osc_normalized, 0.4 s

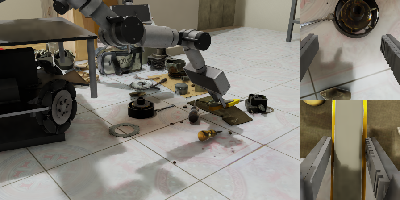R 612 -242 60, 57 6 -82, 11 -99 0, 26. L 394 21 228, -5 -49 -87, -100 9 0, 49. Camera -79 -1089 484, 40 84 -36, 90 -43 0

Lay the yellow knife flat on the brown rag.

[0.007, 0.001, -0.032, 0.000, 0.000, 0.000, 1.00, 0.000, 0.000, 0.000, 0.000, 0.000, 0.000, -0.08]
